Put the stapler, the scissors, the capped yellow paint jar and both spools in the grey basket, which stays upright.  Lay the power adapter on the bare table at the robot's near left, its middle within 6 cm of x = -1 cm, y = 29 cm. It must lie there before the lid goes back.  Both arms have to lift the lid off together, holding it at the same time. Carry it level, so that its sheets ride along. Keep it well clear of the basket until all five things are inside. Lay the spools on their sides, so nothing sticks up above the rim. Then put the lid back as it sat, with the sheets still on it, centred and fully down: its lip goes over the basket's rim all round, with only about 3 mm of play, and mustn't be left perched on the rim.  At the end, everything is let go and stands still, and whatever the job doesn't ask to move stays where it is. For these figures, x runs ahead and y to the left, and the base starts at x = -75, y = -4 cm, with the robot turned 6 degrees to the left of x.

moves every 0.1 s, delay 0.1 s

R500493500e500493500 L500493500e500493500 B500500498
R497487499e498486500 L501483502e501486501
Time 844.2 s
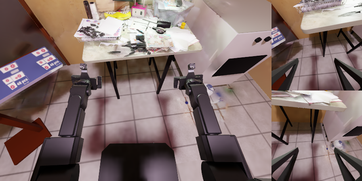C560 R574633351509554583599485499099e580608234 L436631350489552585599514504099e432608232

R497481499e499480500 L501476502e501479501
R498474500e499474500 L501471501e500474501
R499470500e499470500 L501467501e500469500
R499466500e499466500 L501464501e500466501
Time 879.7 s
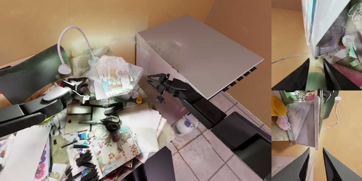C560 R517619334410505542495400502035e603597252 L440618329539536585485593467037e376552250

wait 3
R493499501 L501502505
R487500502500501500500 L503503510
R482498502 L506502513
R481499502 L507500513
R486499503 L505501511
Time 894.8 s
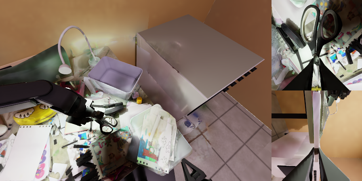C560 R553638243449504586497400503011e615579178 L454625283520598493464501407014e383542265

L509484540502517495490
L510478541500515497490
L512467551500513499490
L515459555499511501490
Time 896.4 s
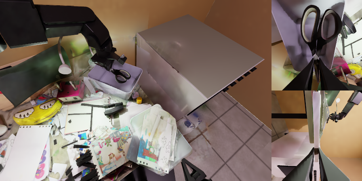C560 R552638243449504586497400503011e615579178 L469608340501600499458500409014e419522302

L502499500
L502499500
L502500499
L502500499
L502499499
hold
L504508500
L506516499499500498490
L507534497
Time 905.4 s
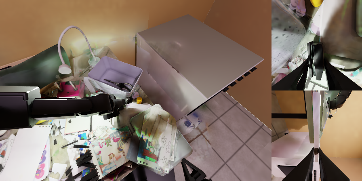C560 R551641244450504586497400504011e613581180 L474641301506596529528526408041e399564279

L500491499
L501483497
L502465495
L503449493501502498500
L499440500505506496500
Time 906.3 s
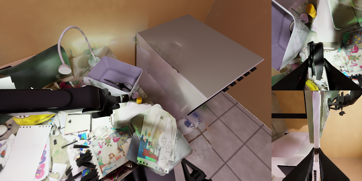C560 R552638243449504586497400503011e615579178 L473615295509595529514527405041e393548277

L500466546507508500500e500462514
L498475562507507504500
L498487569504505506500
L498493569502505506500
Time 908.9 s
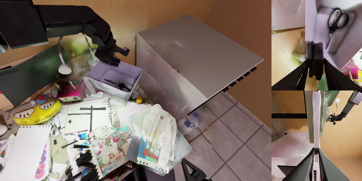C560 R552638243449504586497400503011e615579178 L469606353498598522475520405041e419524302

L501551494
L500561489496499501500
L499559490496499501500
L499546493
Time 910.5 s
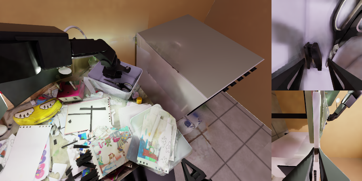C560 R552638243449504586497400503011e615579178 L470635353498598521475519405062e428540303

hold
hold
L500492499
L500483499
L502470500
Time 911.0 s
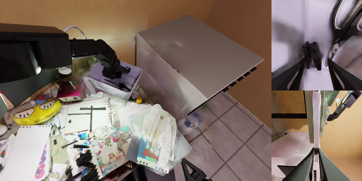C560 R552638243449504586497400503011e615579178 L469635352496598520476518405062e427539303

L502459501
L505450495501503498500
L509451484499505498500
L518456468497508497500
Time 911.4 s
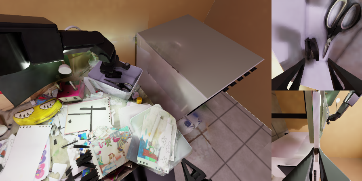C560 R552638243449504586497400503011e615579178 L469624349495598517475515404062e423534303

L524458460495510497500
L533463458495512497500
L538467463496513498500
L545476465495514499495
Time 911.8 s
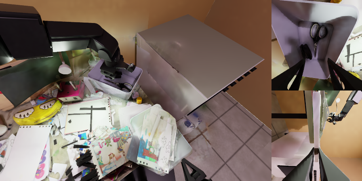C560 R552638243449504586497400503011e615579178 L479611332498600507465506407062e421528303

L552482468496516499495
L545487469498513499493
L532490472498509500500
L523498478499506500495
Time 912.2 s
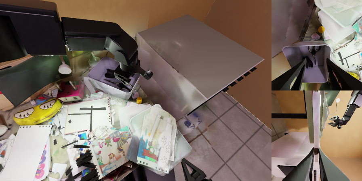C560 R553638243449504586497400503011e615579178 L497608320500600501451501413054e430527306

L522506484501505500500
L522512481499505499500
L519519477498505500500
L514525478497504501500
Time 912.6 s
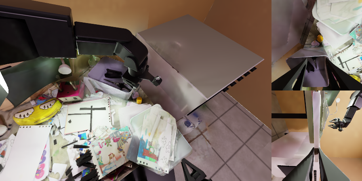C560 R551641244450504586497400504011e613581180 L504615317500600502447502415051e435533310

L512525482498504500500
L506519490
L500513497
L498505502
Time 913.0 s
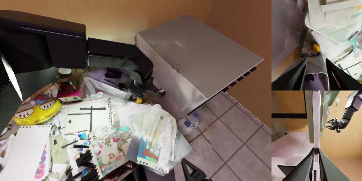C560 R551641244450504586497400504011e613581180 L507622312500600500444500417051e439539310

L499502501
hold
hold
L500509499
L500518498
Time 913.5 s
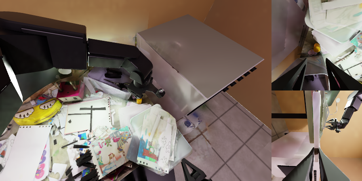C560 R551641244450504586497400503011e613581180 L507624313500600501444501417051e440541309

L500529496
L500535497
L499532499
L498526500
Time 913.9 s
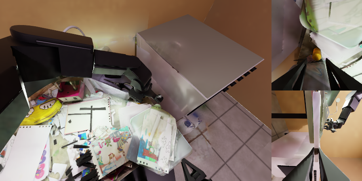C560 R551641244450504586497400503011e613581180 L507634312501600501443501418051e442547308

L499516502
L499511501
L500505501500500501495
L499502500499500501495
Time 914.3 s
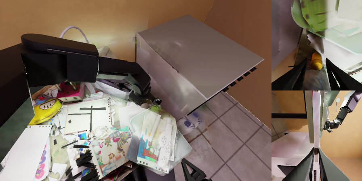C560 R551641244450504586497400503011e613581180 L507641312500600500444500417050e443551308

L500500500500500500492
L500499500500500500492
L499499499499500500492
L499499500500500500492
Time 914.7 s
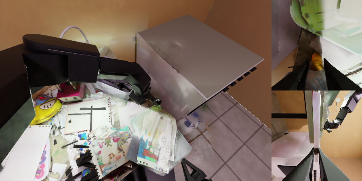C560 R551641244450504586497400503011e613581180 L507641312500600500444500417037e444551308

L500499500500500500492
L500499500500500500492
L499499501500500500492
L500499500500500500492
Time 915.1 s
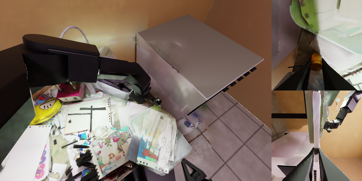C560 R551641244450504586497400503011e613581180 L507641312500600500444500417028e444551308

L500499501500500500495
L499499500500500500495
L500499501500500500506
hold
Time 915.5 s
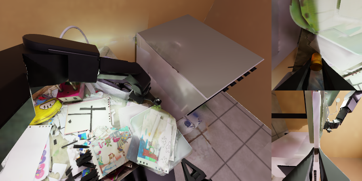C560 R551641244450504586497400503011e613581180 L507641312500600500444500417027e444551308

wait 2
L500490500
L500481500
L502462502
L503447501
L510440502503498497500
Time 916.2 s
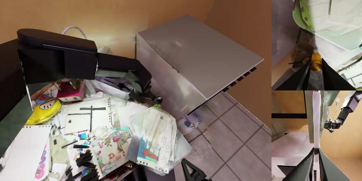C560 R551641244450504586497400503011e613581180 L506634311497600498445496417028e443547309

L516440500502495496500
L518453498501491496500
L516465504502486496500
L510478508500481496500
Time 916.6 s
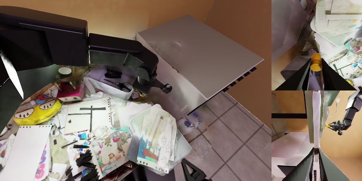C560 R551641244450504586497400503011e613581180 L512615312500600499460499408028e440537310

L504484514499478496500e493487500
L495487521499475496500e488485500
L488486527501475499500
L485487527501473499500
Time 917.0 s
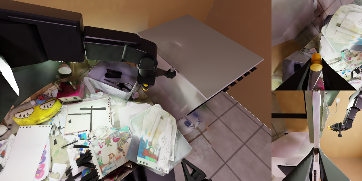C560 R551641244450504586497400503011e613581180 L513611317505600498491498400028e438534310

L487487527501473498500
L487489527501474497500e486491497
L484494528502474497500e488491497
L477496534504474500500
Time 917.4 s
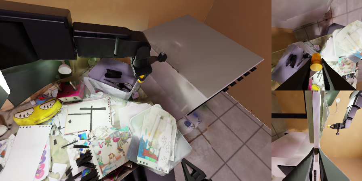C560 R551641244450504586497400503011e613581180 L508608327508600500530498405027e432533309

L474498536503472499500
L477500535503472498500
L480501532502472497500
L487504522500477497500
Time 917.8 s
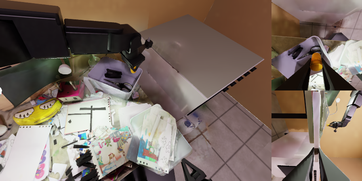C560 R551641244450504586497400503011e613581180 L498607342507599510568503426027e428533307

L489504517500480498500
L493501512500486498500
L498499508500492498500
L500500503500495498500
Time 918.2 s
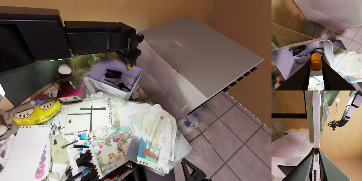C560 R551641244450504586497400503011e613581180 L494608347506599512580503440027e427535307

hold
Le500498500
Le501498501
hold
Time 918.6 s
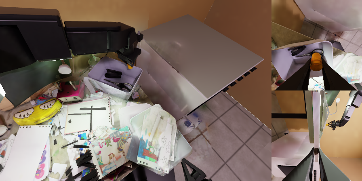C560 R551641244450504586497400503011e613581180 L495609347508599511582500443027e427535307

hold
hold
L500508502
L501516502
L499534502
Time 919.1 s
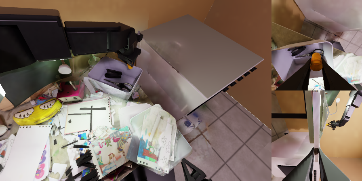C560 R551641244450504586497400503011e613581180 L494609348508599513583501444027e428537307

L502549498
L502556495497501501500
L500553497
L497542500
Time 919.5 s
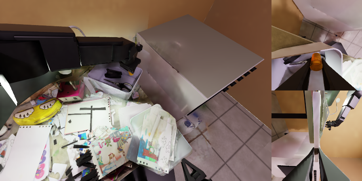C560 R551641244450504586497400503011e613581180 L496625348509599512582500442027e431544306

L497535499
L500523498
L501516498
L501509498500500501521
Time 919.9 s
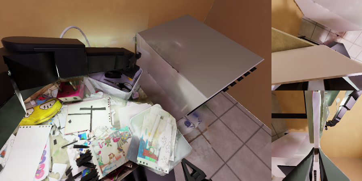C560 R551641244450504586497400503011e613581180 L495636348508599512582500443027e434551306

L501506497500500501521
L502505496499501500513
L503505496
L502505496
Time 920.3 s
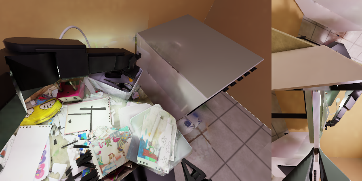C560 R551641244450504586497400503011e613581180 L494637349508599512582501443047e435551306

L502505496
L502504497
L501502498
hold
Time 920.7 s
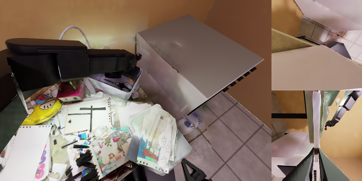C560 R551641244450504586497400503011e613581180 L495638348507599511582500443047e435551306

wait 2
L500492500
L499483500
L499464501
L501446502502500498500
L494442502506498497500
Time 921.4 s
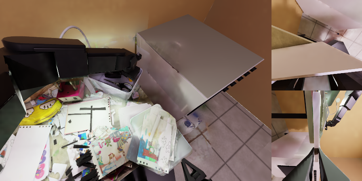C560 R551641244450504586497400503011e613581180 L494631346505599510583501444047e432548305

L491447496507497496500
L483463483508496495500
L479470479510494494500
L474476474510492493500
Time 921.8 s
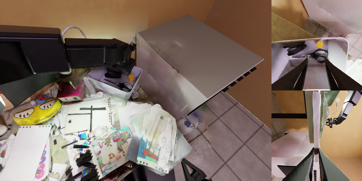C560 R551641244450504586497400503011e613581180 L486618343507597522589504454047e419543302

L473480470511491492500
L472486462510490491506
L470486460510489490506
L467482460512486489505
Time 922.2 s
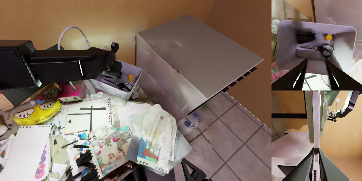C560 R551641244450504586497400503011e613581180 L473613335509592538596502471050e404545292

L464481460513483489500
L466485459511484489500
L468487462510485490500
L466489468509485492505
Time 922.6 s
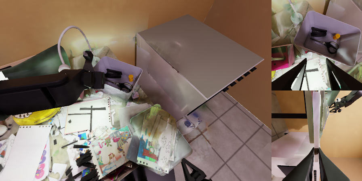C560 R551641244450504586497400503011e613581180 L457609321507582557600494497053e389554273

L466491471508486494505
L465493474507486496500
L465495475506486498500
L463496476506487500500
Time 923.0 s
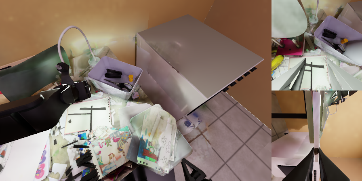C560 R551641244450504586497400503011e613581180 L442609311497574567598488517057e381561253

L463497477505488500500
L460498477504487502505
L459497480505487504505
L460498479505488505505
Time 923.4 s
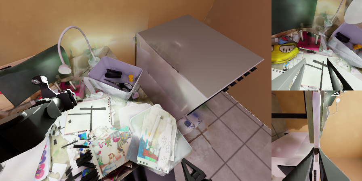C560 R551641244450504586497400503011e613581180 L426610302482569570593489535060e377564235

L457500478505487506500
L454501476504486508500
L452502476504485509500
L447505473505484511500e505503453
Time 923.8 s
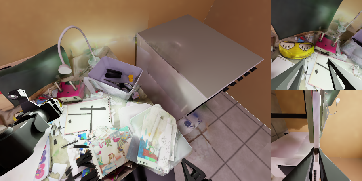C560 R551641244450504586497400503011e613581180 L410611292463561570586495551063e376564218

L445508469505483512500
L444510463505482512506
L441506463506482513506
L440504461508482513506
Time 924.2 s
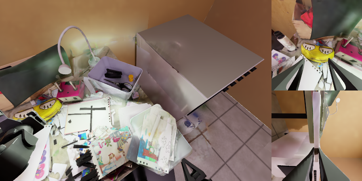C560 R551641244450504586497400503011e613581180 L389614279438547563573503568066e380565199

L441504461509483512500
L446504464507484508500
L450502470507486507500
L458499485506490505500e515506483
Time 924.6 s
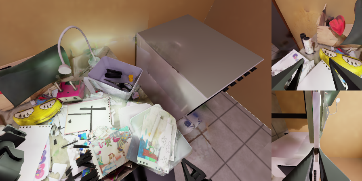C560 R551641244450504586497400503011e613581180 L367615265420527554556502583070e389567180

L464503492503492502500
L475500500502496502500
L482498505501498502500
L491496507
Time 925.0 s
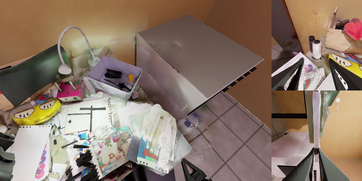C560 R551641244450504586497400503011e613581180 L358618261416526549551502586070e392568176

L494494508
L496492510503500501500
L496492510503500501500
L496493509
L496493509
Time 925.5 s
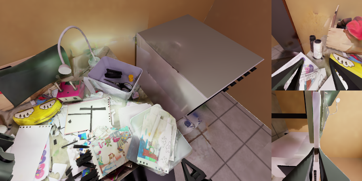C560 R551641244450504586497400503011e613581180 L357618261416526548550503586070e392568177

L496494506
L497495504
L499498501
hold
